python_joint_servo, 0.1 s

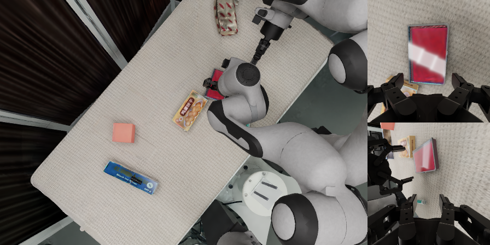R joints -15 32 -14 -119 44 97 -115, 425 -322 76, -21 81 -56, 10 -55 -83, 40. L joints -81 37 37 -118 -27 150 -7, 449 -155 52, 14 4 -99, -91 -40 -15, 85. Camera 385 109 1190, 7 -7 -99, -74 -68 0
right.servo_j([-0.270, 0.556, -0.245, -2.069, 0.762, 1.700, -2.011])
right.gripper.move(0.040)
left.servo_j([-1.421, 0.644, 0.643, -2.057, -0.464, 2.610, -0.118])
left.gripper.move(0.085)

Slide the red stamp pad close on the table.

right.servo_j([-0.299, 0.594, -0.243, -2.002, 0.712, 1.620, -2.058])
left.servo_j([-1.379, 0.665, 0.608, -2.033, -0.476, 2.593, -0.084])
